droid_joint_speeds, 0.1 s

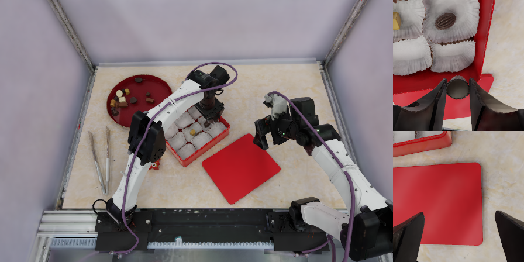R joints 13 62 51 -37 -19 -10, 265 -197 167, 53 46 -71, 54 -83 -14, 88. L joints -40 133 128 -72 -7 -78, 376 -23 107, 23 -5 -97, 61 -77 18, 28. Camera -158 16 959, 49 3 -87, 1 -100 -3

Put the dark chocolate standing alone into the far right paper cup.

[0.00, 0.00, 0.00, 0.00, 0.00, 0.00, 0.00, -0.03, -0.02, -0.11, 0.14, -0.02, -0.01, 0.81]
